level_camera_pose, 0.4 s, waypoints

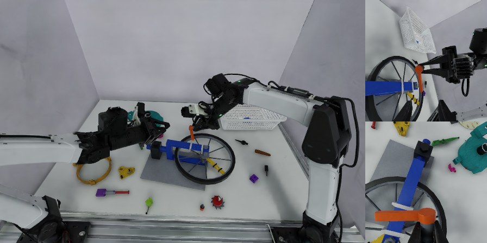R 64 480 512, -58 81 9, -12 -20 97, 15. L -54 428 451, 78 24 57, 45 -86 -24, 25. Camera 666, 2 66 75, 100 -2 0
R516620378442581509488480597015 L486607363578524557545414476025

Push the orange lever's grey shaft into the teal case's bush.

R508609379434573518497474597000 L489605363579521558539411478024
